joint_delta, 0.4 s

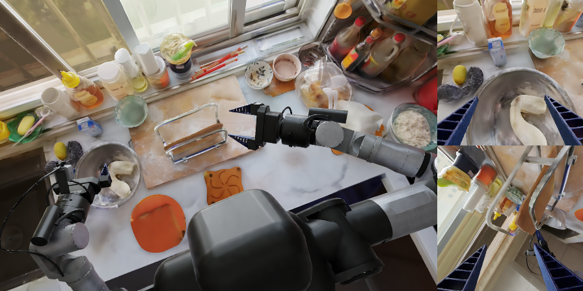R joints 12 -87 3 -133 -140 11 -16, 367 -154 257, 61 69 -40, -76 36 -54, 74. L joints -2 29 23 -125 48 74 101, 435 323 164, 77 -22 -60, -25 -97 2, 103. Camera 132 -9 1065, 22 -10 -97, -39 -92 0

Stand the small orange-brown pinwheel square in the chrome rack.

R535494488469515452490501
